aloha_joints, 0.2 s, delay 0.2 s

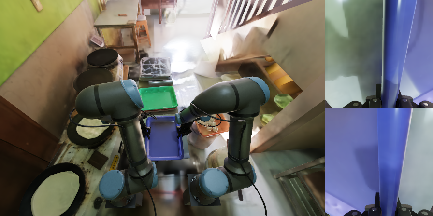R joints -76 -121 -124 -52 121 -2, 363 -139 64, -47 40 -79, 1 -89 -46, 17. L joints -76 -119 -123 -64 75 26, 362 110 61, -46 -40 -79, 1 -89 45, 18. Camera -122 0 1053, 62 -1 -79, -2 -100 -1
[-1.327, -2.072, -2.148, -1.114, 1.309, 0.447, 0.20, -1.333, -2.108, -2.162, -0.902, 2.108, -0.027, 0.20]

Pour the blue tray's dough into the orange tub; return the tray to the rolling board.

[-1.318, -2.095, -2.156, -1.088, 1.314, 0.453, 0.00, -1.327, -2.131, -2.171, -0.868, 2.110, -0.020, 0.00]
